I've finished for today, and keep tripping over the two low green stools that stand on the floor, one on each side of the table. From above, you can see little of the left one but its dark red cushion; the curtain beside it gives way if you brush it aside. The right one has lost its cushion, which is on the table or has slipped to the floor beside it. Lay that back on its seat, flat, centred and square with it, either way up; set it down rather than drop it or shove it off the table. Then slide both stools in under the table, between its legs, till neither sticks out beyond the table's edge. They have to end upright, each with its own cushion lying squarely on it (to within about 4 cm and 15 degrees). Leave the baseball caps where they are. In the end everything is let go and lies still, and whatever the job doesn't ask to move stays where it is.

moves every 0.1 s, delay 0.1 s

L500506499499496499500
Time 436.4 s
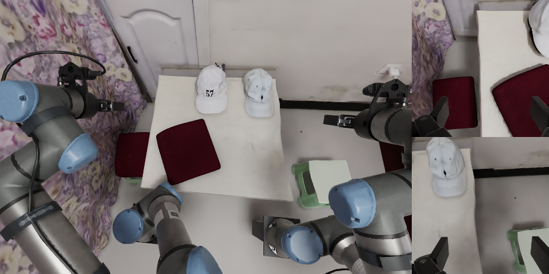C569 R597646316504587548599502489088 L415645333504588547600500491088

L500511498498493498500
L501525496496484495500
L501533495495478493500
L502542494494473491500
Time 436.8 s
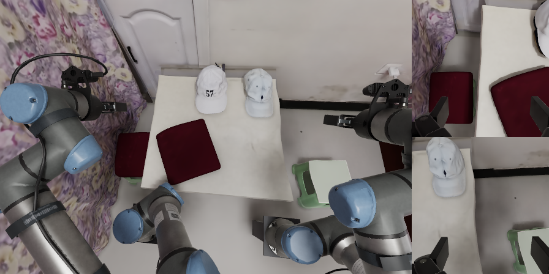C569 R597646316504587548599502489088 L415651332502590544600496504088

L501543494493472492500
L501544493493471491500
L501545493493471491500
L501545493493471491500
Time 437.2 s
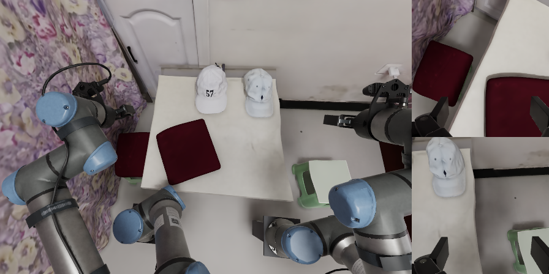C569 R597646316504587548599502489088 L415667330498593536591487540088

L502545494493472491500
L502544494493471491500
L502544494493472491500
L502545493492471491500
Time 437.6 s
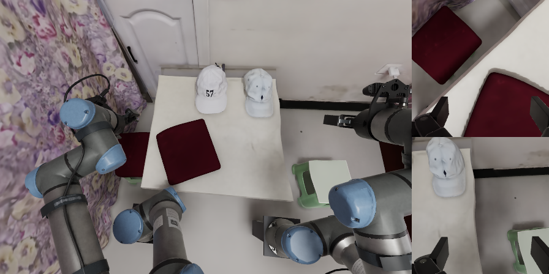C569 R597646316504587548599502489088 L416684327497596527568482571088

L501545493493471491500
L502545493493471491500
L502544493493471491500
L502544493492472491500
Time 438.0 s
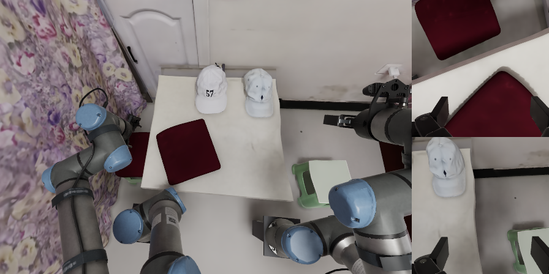C569 R597646316504587548599502489088 L417700325501599517535484592088

L501544494493471491500
L502545494493471491500
L502545494493471491500
L502540494493474492500
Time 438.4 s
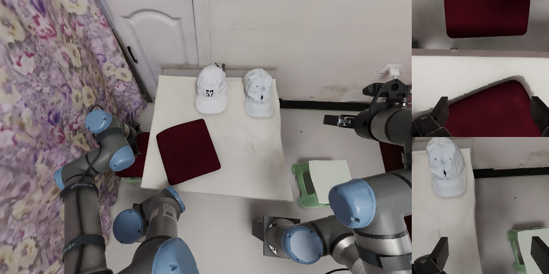C569 R597646316504587548599502489088 L417717322507599509497491600088

L501536495494477493500
L501525497496484495500
L501517498498489497500
L501507499499495499500
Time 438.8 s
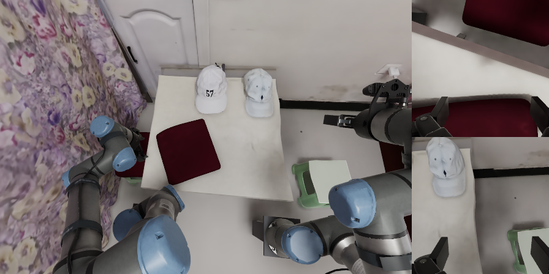C569 R597646316504587548599502489088 L418728320513599505471499596088

L500503499
hold
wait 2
L501505501
L502510501
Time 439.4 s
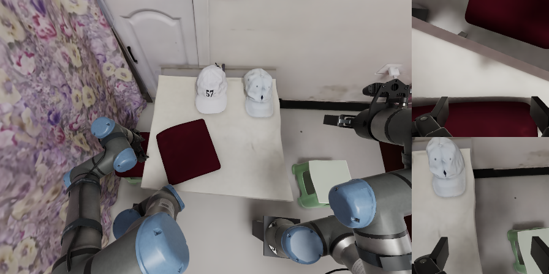C569 R597646316504587548599502489088 L418730320514599505468500595088

L504524502
L506533502
L509539503
L510537504500501499500
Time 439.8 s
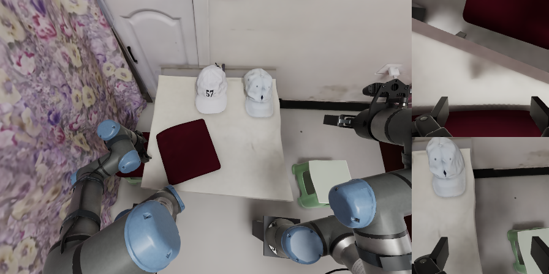C569 R597646316504587548599502489088 L419739321514599505468500595088

L515525505
L519514506
L527503504
L532501502
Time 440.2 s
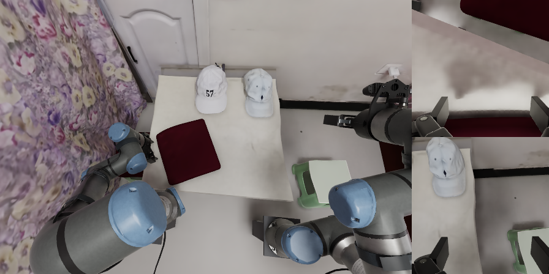C569 R597646316504587548599502489088 L425747323515599504469500595088

L537500499
L539500497
L540501495
L540500495
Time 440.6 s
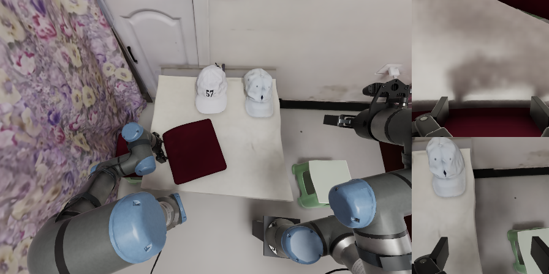C569 R597646316504587548599502489088 L438747322514599504469500595088

L541500495
L541500496
L537500497
L532500497
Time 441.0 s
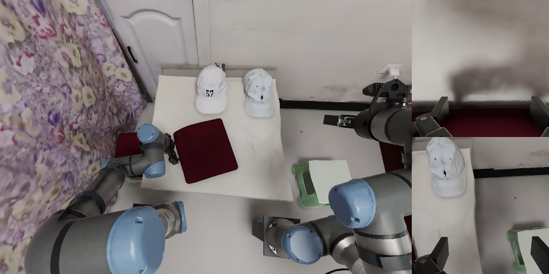C569 R597646316504587548599502489088 L451747321515599504469500595088

L522500498
L515500499
L507500500
L503500500
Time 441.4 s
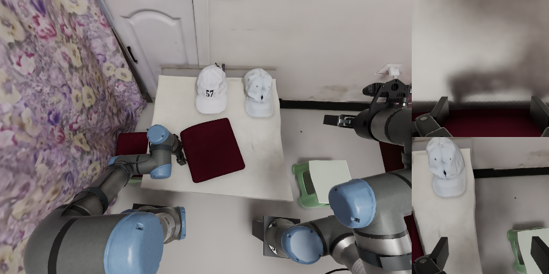C569 R597646316504587548599502489088 L461747320515599504469500595088

hold
hold
R501504497500500502500 L496500505500502502500
R503507495500500505500 L492500510500504503500
R507516488500499511500 L482500521499509505500
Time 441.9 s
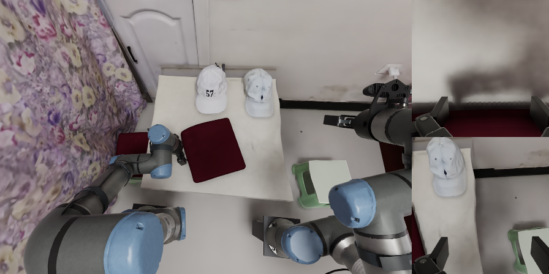C569 R597647316502587548599503489088 L460747321513599504470500595088

R509522483500498515500 L475501528499512507500
R511528478500498518500 L474501536499518506500
R511528478500498519500 L480501537499521505500
R512529478500498520500 L487501539499525502500
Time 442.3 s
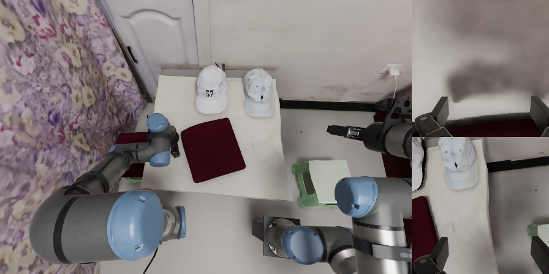C569 R600655309485586548597522491088 L452747331507600502487499599088

R512529478500498520500 L491501539500526501500
R512529478500498519500 L502501525500520500500
R511529478500498519500 L512500511500512500500
R511529478500498519500 L522500496500504500500
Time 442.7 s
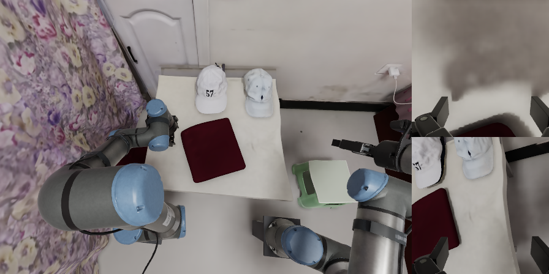C569 R604665301462579548589546494088 L451748343505600500515499599088

R512529477500499520500 L525500493
R512529477500499520500 L530500489
R512529477500498520500 L534500489
R512528478500498519500 L538500488
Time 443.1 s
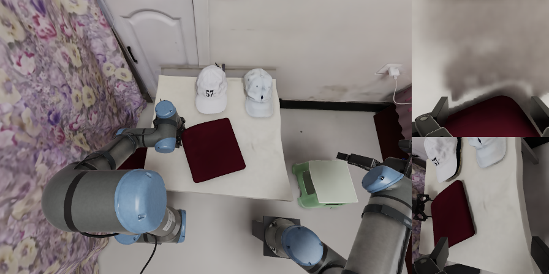C569 R609676293443567547575567496088 L460748340505600500518499598088

R512528478500498519500 L539500488
R512527478501499519500 L540500488
R512527478501498519500 L540500488
R513527478501498519500 L541500488
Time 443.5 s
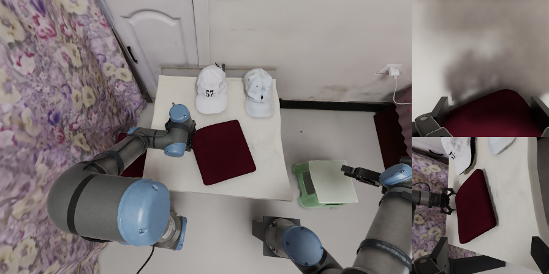C569 R613686284427551545556583497088 L474748336505600500518499598088

R513527479500498520500 L541500488
R513527479500498520500 L540500488
R513527478500498520500 L540501488
R513527477501498519500 L540501488
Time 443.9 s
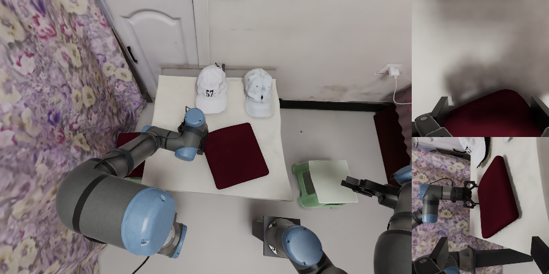C569 R617696276415530543533594499088 L489748331505600500518499598088

R513527477500499519500 L540501488
R511529480500499518500 L540500488
R510531482500498517500 L540500488
R504536488501498512500 L540500487
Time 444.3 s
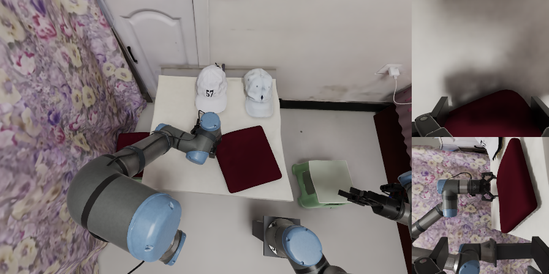C569 R622706269410509542510600499088 L504748327505600500518499598088

R499540493500499508500 L540501487
R493541500500500504500 L540501487
R491540503 L540501487
R492529504 L536500489
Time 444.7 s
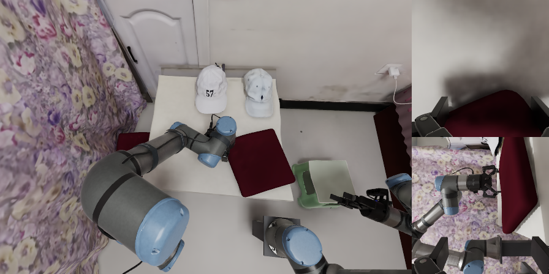C569 R621721266409500541500600500088 L518748323505600500518499598088

R494520502 L532500490
R497508500 L522501493
R499504500 L515501494
L506501497
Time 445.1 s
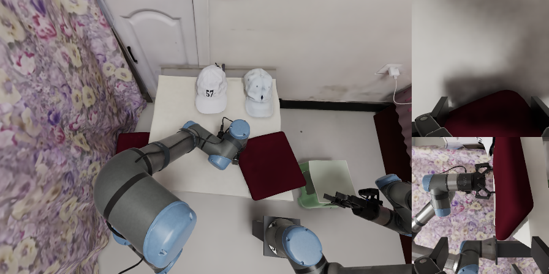C569 R619727267409500541500600500088 L529748319505600500518499598088

L503500499
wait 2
R497504502 L495497501
R494508503 L490494503
R487519506 L477486506
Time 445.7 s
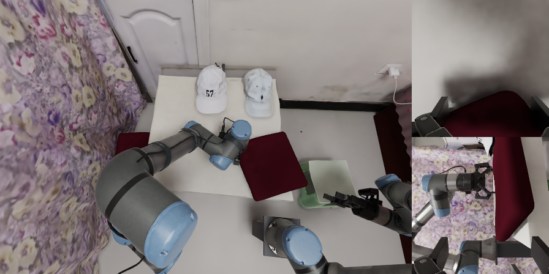C569 R619728267409500541500600500088 L529747319505600500518499598088

R482526508 L468481508
R477531511500501500500 L453478506499499499500
R477531512 L444479503499497498500
R477522511 L437480500499496497500
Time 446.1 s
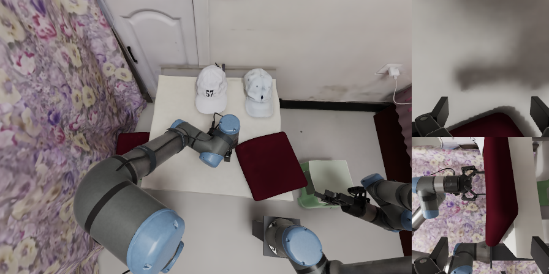C569 R612737271409500541500600500088 L516741322506600499517500599088

R477514510 L436480500500496497500
R477504510 L435480499499496497500
R477502510 L434480499499495497500
R477500510 L435481499499495497500
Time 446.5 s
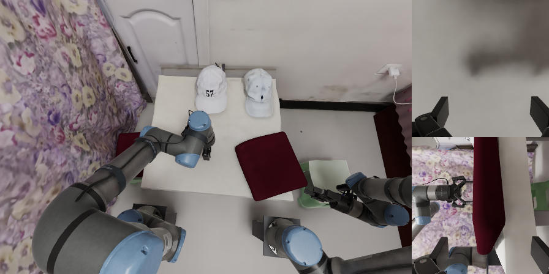C569 R604742275409500542500600500088 L492734322509600499512500599088

R478500510 L436481499500496497500
R480499509 L441483499499497497500
R482499508 L447485499499497497500
R487499506 L464490499499497498500
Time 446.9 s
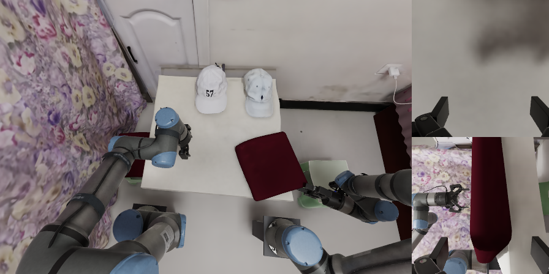C569 R596742278409500542500600500088 L469727322513599498507501600088

R491500504 L476493499
R496500502 L490497499
L496499499
hold
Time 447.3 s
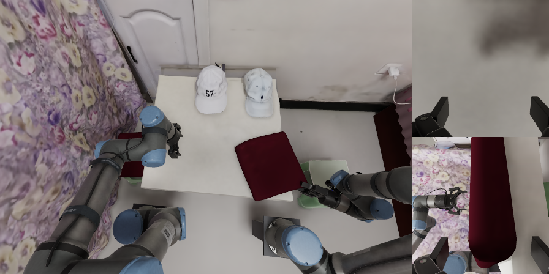C569 R593742280409500542500600500088 L461725322514599498504501600088

hold
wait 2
R500499500500500500460
R500500500500500500460
R500500500500500500460
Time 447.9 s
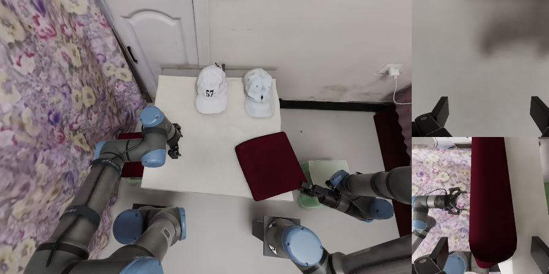C569 R593742280409500542500600500080 L461725321514599498504501600088

R500500500500500500460
R500500500500500500460
R500500500500500500460
R500500500500500500462
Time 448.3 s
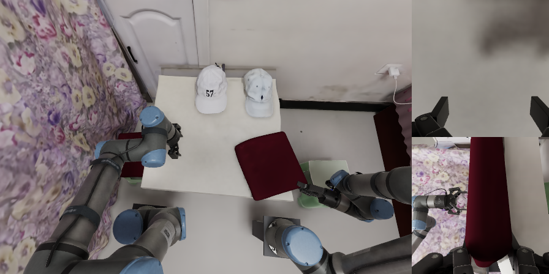C569 R593742280409500542500600500038 L461725321514599498504501600088

R500500500500500500464
R500500500500500500464
R500500500500500500464
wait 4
R501497500
R502493500
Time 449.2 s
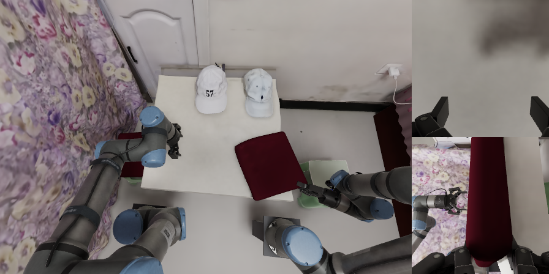C569 R593742280409500542500600500036 L461725321514599498504501600088

R504485499
R505479500
R506477500
R506478500
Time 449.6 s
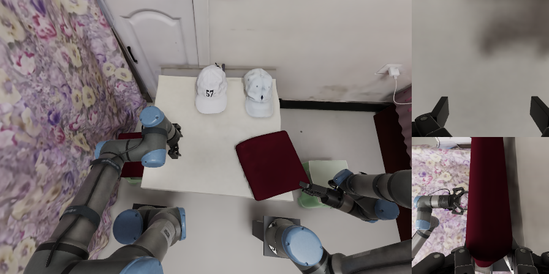C569 R594737279409500542500600500036 L461725321514599498504501600088

R505484500
R503489500
R501496500
R501498500
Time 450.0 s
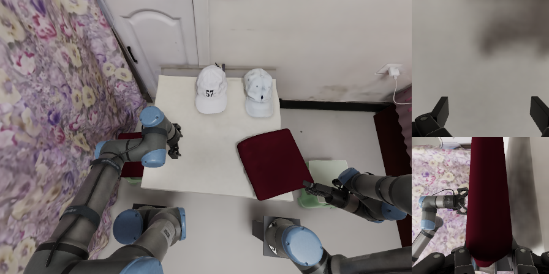C569 R596731279409500542500600500036 L461725321514599498504501600088

hold
hold
R510499499
R518499497500501499490
R540498493500503500490
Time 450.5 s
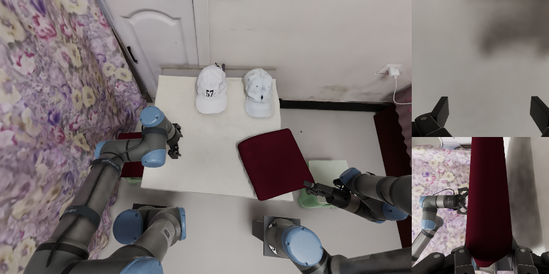C569 R597731279409500542500600500036 L461725321514599498504501600088

R554497490500504500490
R568496488500504500490
R568496487500504500490
R570496487500504500490
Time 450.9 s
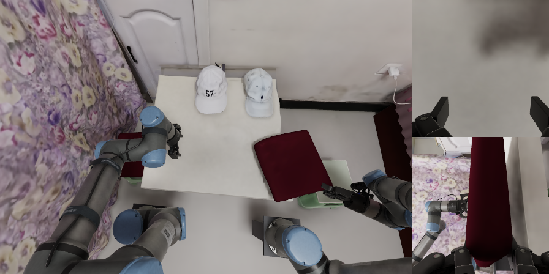C569 R617730275411500546500600500036 L461725321514599498504501600088

R570496487500504500490
R570496487500504500490
R569497487499504500490
R566503487500504500490
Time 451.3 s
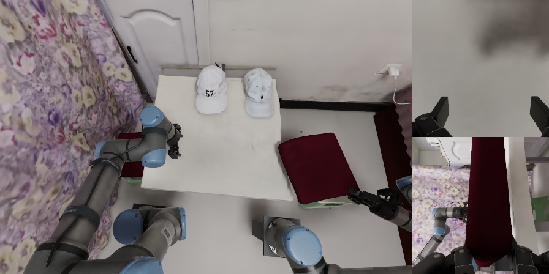C569 R643728271414500550501600500036 L461725321514599498504501600088

R562509487500504500490
R555520487500504501490
R550527488500504501490
R541541488500503501490
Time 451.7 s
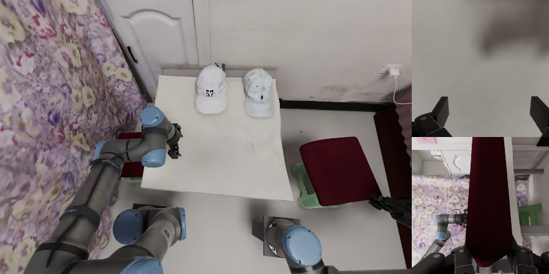C569 R665732266416500555500600500036 L461725321514599498504501600088

R536549489500503500490
R529559489
R527563489500503500490
R524567489
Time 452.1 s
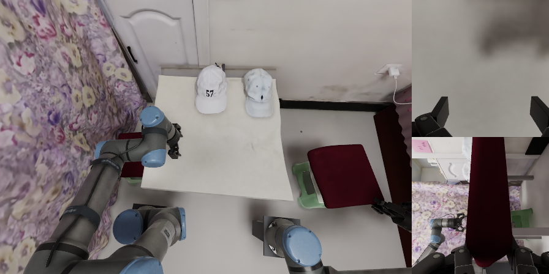C569 R678750262418500557500600500036 L461725321514599498504501600088

R525567489500503500490
R524567489500503500490
R524568489500503500490
R521562490500502500490
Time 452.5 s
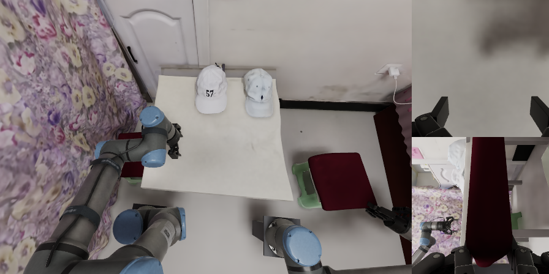C569 R687775258420500560500600500036 L461725321514599498504501600088

R519555491500502500490
R513538493
R509526496
R503511498
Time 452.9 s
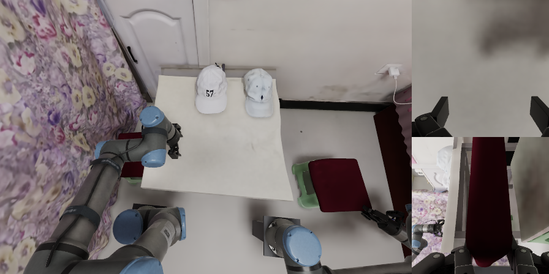C569 R694793255422500562501600500036 L461725321514599498504501600088

R501505499
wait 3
R500504501
R499507502
R497515505
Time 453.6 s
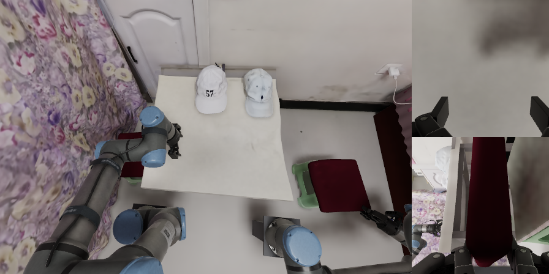C569 R694795255422500562500600500036 L461725321514599498504501600088

R496520508499500501490
R497524508
R498523507
R499520505
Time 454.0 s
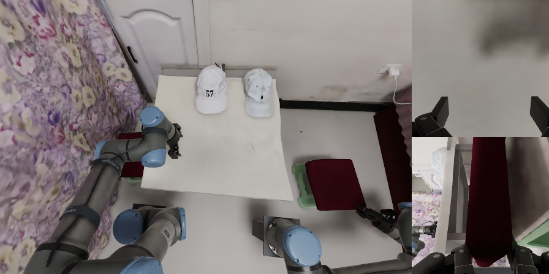C569 R693802258422500562499600500036 L461725321514599498504501600088

R499517504
R500511502
R500508502
R500503501
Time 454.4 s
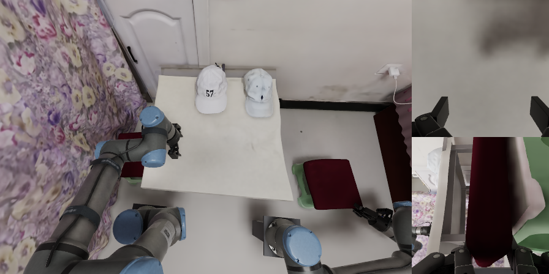C569 R693807259422500562500600499036 L461725321514599498504501600088

R499502501
hold
hold
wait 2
R500500500500500500540 L491500500500500499500
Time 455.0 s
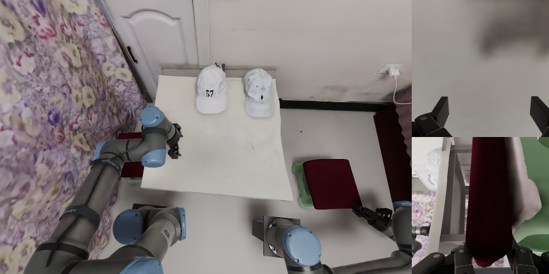C569 R693808259422500562499600499036 L461725321514599498504501600088

R500500500500501500540 L481501500500500498500
R505500496500501500540 L459502500500499495500
R509500493500500500540 L443503501500499494500
R521499484500500500532 L429503501501498493500
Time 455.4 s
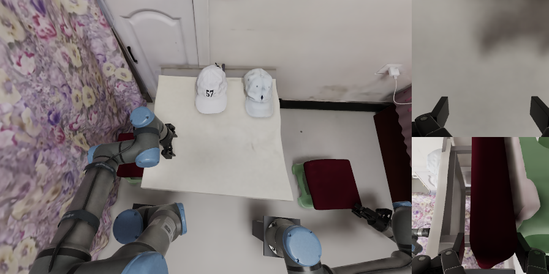C569 R694808258422500563499600499062 L452725321518598498504501600088

R527501477500500500519 L427504501500498493500
R532503477496502500507 L426504501500498492500
R529506482491503500500 L426504501500499492500
R524511493482506501500 L426504502501499492500
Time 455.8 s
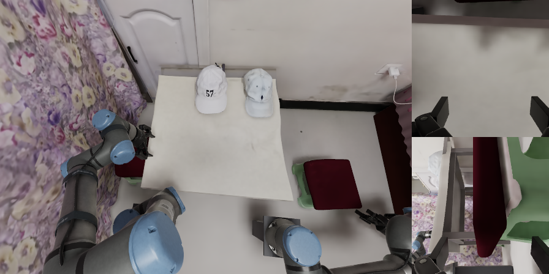C569 R703808252423502563500600497088 L425726322527596499502501600088

R522515501476508501500 L426504501500499493500
R519516507471510501500 L428508502500499493500
R521514508470510500500 L429511501500499494500
R519515508470510501500 L432519502500499494500
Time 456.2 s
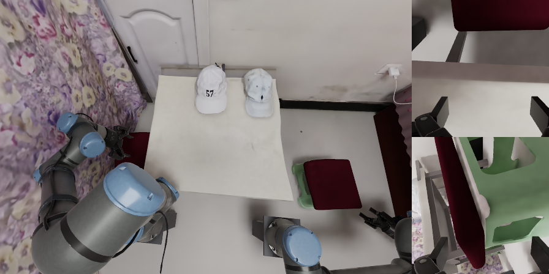C569 R711814252429521567497594466088 L398729322536593500501500600088

R520515509471510501500 L434522501500499495500
R518518510470509501500 L436530502500499496500
R517519512470507500500 L438534502
R513524520470503500500 L441542502
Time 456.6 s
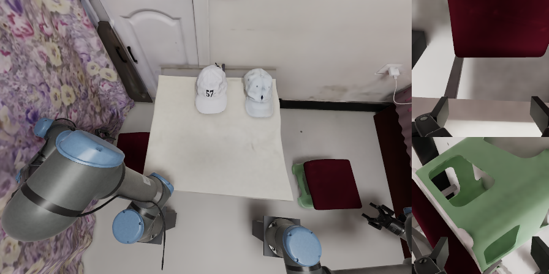C569 R718821255437546562490575434088 L374737323542591500499500600088

R509529526470500500500 L443546502500500499500
R505535534469496501500 L445551502
R502540537469494502500 L446552502
R499540539470492502500 L447554502
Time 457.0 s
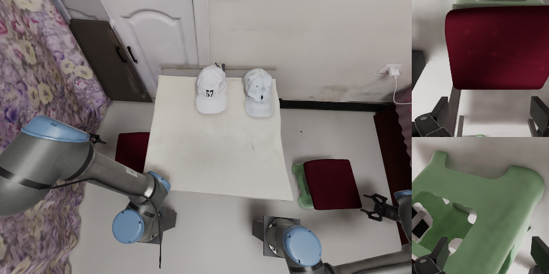C569 R721832265436566539490544411088 L353754324543590500499500600088

R498539538471492501500 L447554502
R495532533475493500500 L452549502
R493526529480494500500 L456544501
R492516519487496500500 L470531501
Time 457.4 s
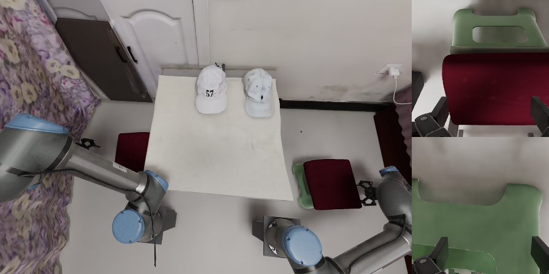C569 R720845279433574508499510401088 L335773325543590500499500600088

R495510513492497500500 L479521500
R498504505496499500500 L492509500
R499502502 L495504500
hold
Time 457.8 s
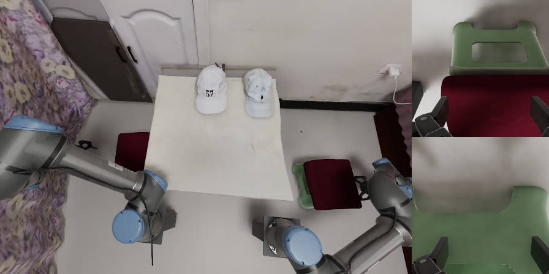C569 R718848283433574499502500400088 L328780325543590500499500600088

hold
hold
hold
hold
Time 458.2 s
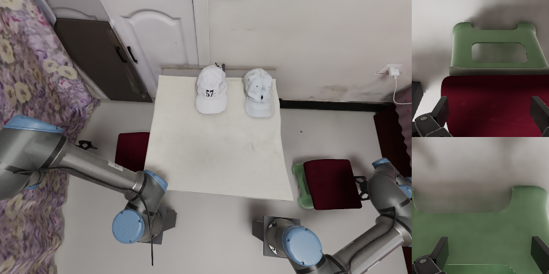C569 R718848283433574499502500400088 L328780325543590500499500600088

hold
hold
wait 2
R497501500 L500509499
R494501500 L500519499
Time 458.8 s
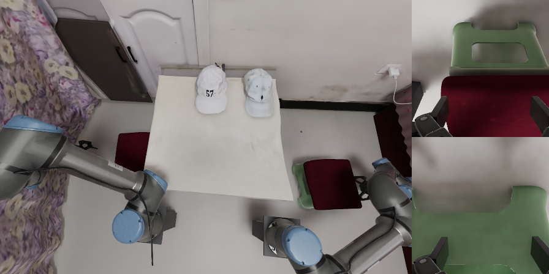C569 R718848283433574499502500400088 L328780325543590500499500600088

R486500499500499501500 L500542500
R482498500500499502500 L500558500
R474498498500501506500 L500572500
R469499498500504510500 L500574500
